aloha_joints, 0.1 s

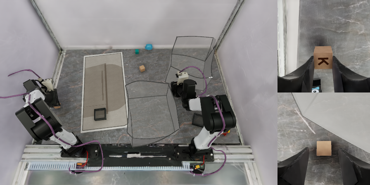R joints 8 97 32 33 -6 -4, 395 -233 26, 83 22 -52, 26 -97 -1, 54. L joints 41 89 53 -31 14 26, 256 491 46, 44 6 -90, 20 -98 3, 29. Camera -167 -24 966, 49 2 -87, 3 -100 -1
[0.712, 1.560, 0.924, -0.538, 0.244, 0.462, 0.34, 0.134, 1.698, 0.565, 0.584, -0.103, -0.068, 0.63]

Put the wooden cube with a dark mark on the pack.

[0.595, 1.516, 1.016, -0.599, 0.188, 0.344, 0.00, 0.132, 1.694, 0.565, 0.578, -0.105, -0.070, 0.64]
